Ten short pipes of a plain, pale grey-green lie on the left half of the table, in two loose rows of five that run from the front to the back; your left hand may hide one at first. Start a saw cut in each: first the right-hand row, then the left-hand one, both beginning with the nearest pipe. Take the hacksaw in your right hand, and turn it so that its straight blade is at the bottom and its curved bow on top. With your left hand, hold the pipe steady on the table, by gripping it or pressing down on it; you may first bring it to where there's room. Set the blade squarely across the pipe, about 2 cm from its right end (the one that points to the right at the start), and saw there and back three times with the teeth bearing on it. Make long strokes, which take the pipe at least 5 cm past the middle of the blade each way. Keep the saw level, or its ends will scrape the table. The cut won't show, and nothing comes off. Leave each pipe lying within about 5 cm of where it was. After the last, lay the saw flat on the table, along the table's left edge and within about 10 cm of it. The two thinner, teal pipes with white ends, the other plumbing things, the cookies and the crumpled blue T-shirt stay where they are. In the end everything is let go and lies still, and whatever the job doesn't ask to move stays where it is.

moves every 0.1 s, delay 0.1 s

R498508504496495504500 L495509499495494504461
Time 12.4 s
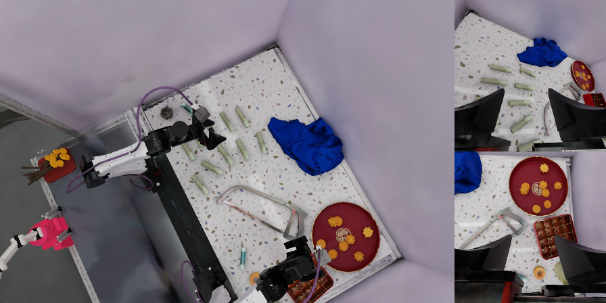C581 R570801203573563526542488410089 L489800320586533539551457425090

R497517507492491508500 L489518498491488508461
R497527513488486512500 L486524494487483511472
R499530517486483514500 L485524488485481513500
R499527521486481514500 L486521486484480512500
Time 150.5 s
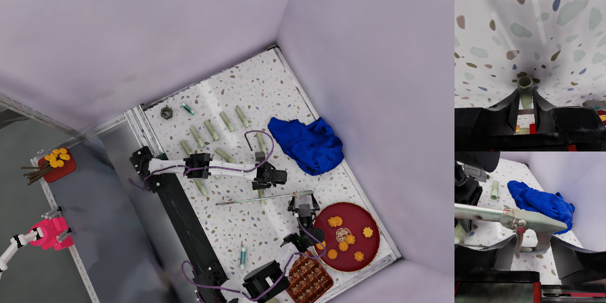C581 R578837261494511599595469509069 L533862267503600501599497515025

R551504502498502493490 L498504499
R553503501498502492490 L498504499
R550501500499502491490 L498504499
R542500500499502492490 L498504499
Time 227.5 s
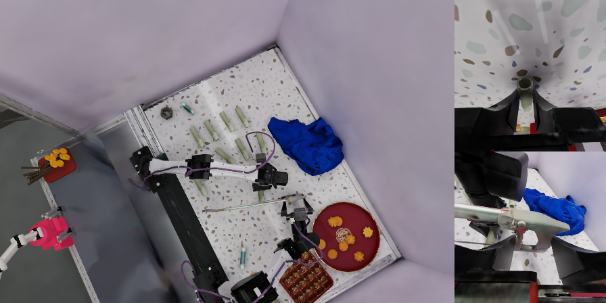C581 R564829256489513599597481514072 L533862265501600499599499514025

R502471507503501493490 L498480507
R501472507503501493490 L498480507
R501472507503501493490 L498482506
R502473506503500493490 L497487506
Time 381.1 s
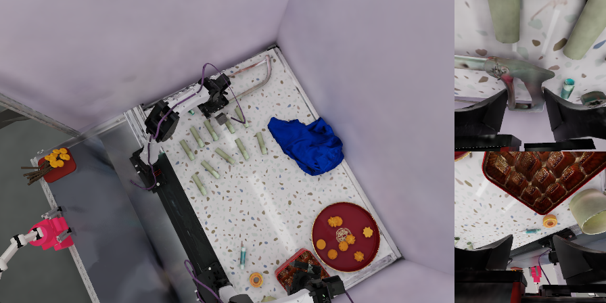C581 R559825178498600500479499402083 L473859366499600500422500437072

L503510507500501499490
L503509507500501500490
L501510506499501500490
L501508506
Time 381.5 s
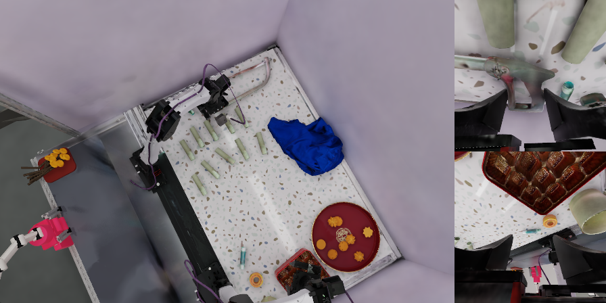C581 R559825178498600500479499402083 L472861365498600499422498437072

L501507506
L501507505
L501507505
L501507506
L501507506
L501506505
L501504503
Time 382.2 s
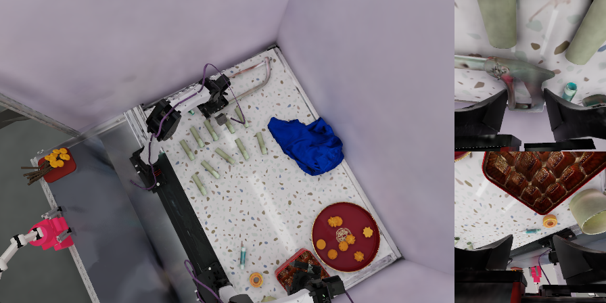C581 R559825178498600500479499402083 L473862366499600500422499438072

hold
hold
L499499498
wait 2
L499499498
L499499498
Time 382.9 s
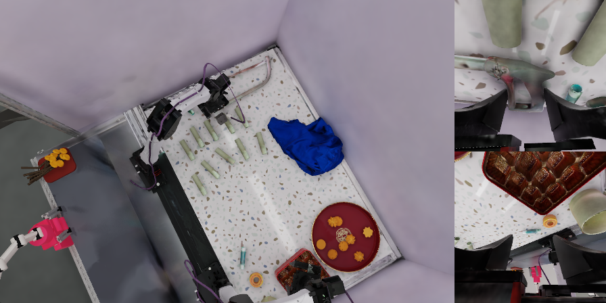C581 R559825178498600500479499402083 L473863367500600500422500438072

L499499498
L499499498
L499500498
L498500498
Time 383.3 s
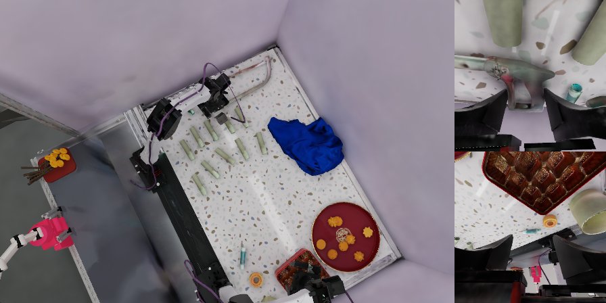C581 R559825178498600500479499402083 L473862367500600500422499438072

L498500499
L498500499
L498500499
L499500498
L499500498
L499500499
L498500499
L498499499500500501518
L499498499500501501518
L496492496498500502517
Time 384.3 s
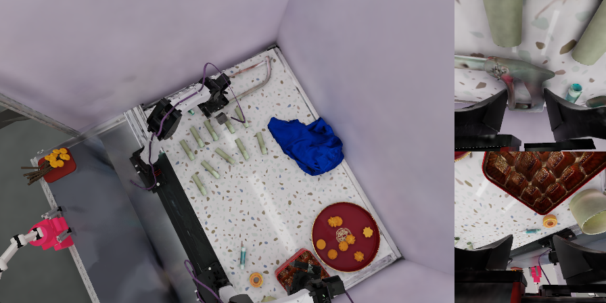C581 R559825178498600500479499402083 L473862367499600499422498438080

L496487497498500502500
L499476499
L499468498
L500463494502499499500
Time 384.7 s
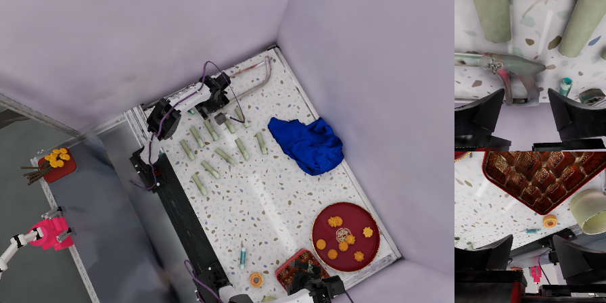C581 R559825178498600500479499402083 L471859365495600495421493438089

L501458491503498497500
L502457484504498496500
L504458479505498495500
L504462474504498496500
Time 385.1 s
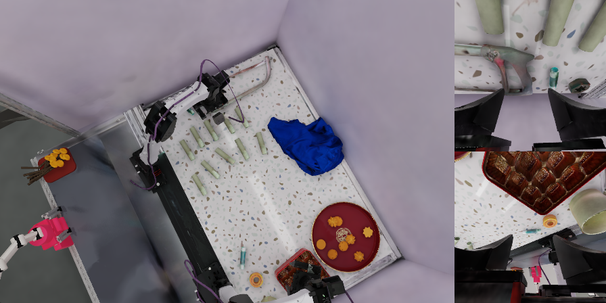C581 R559825178498600500479499402083 L470849362494600494421492439089

L502466471503497497500
L499472469502497498500
L497475469502496498500
L499480473502497498500
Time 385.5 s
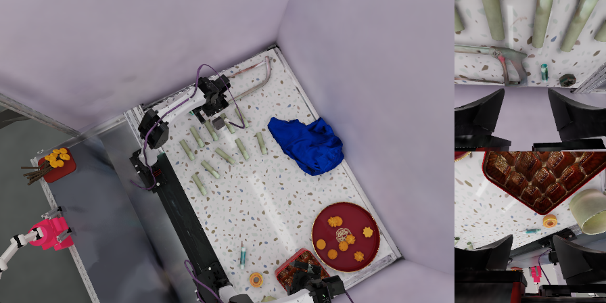C581 R559825178498600500479499402083 L470838355496600497420495440089

L501483479502498497500
L502491487502498497500
L502497493502497498500
L503500497502497498500
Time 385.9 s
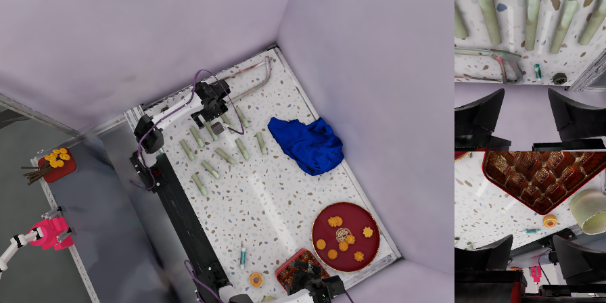C581 R559825178498600500479499402083 L470832349497600498420496440089

L503501498502497497500
L504502498502497497500
L504501499502497497500
L505501500502498497500
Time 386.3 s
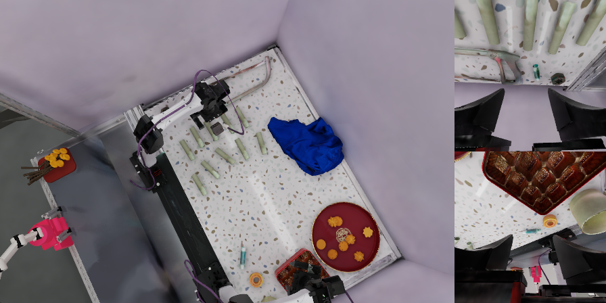C581 R559825178498600500479499402083 L469832348496600497421495439089

L506500501502499497500
L505500502502499497500
L503500501
L502500501
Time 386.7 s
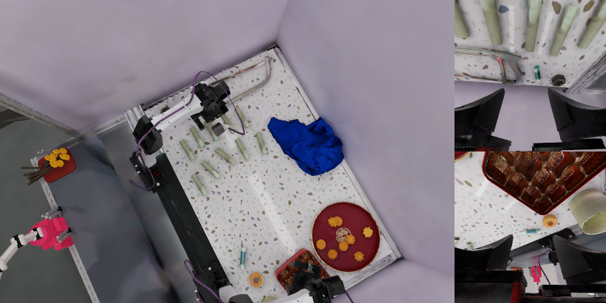C581 R559825178498600500479499402083 L470832348498600499422498438089

hold
hold
hold
hold
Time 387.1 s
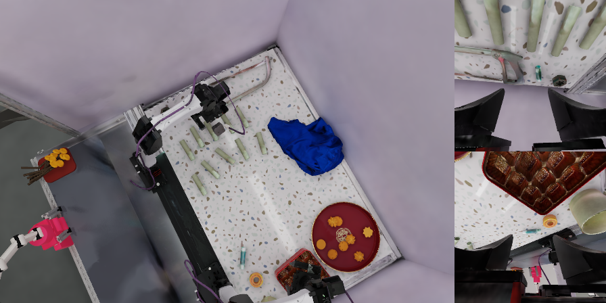C581 R559825178498600500479499402083 L471832348499600500422499438089

hold
hold
hold
hold
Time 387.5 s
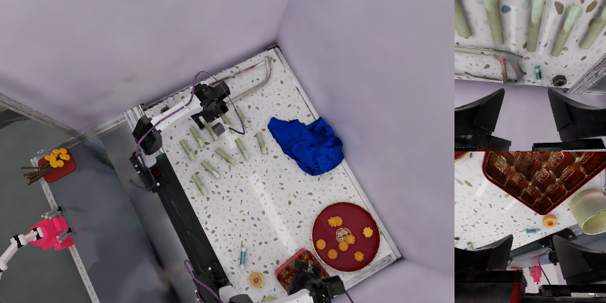C581 R559825178498600500479499402083 L471832348499600500422499438089

hold
hold
hold
hold
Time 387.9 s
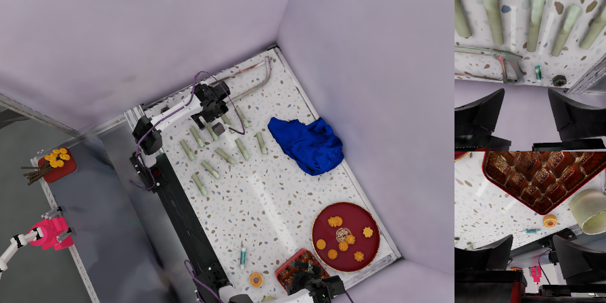C581 R559825178498600500479499402083 L471832348499600500422499438089

hold
hold
hold
hold
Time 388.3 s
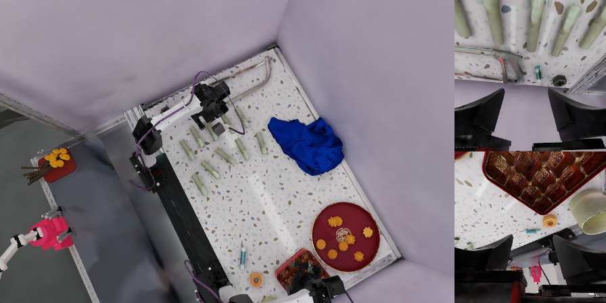C581 R559825178498600500479499402083 L471832348499600500422499438089

done
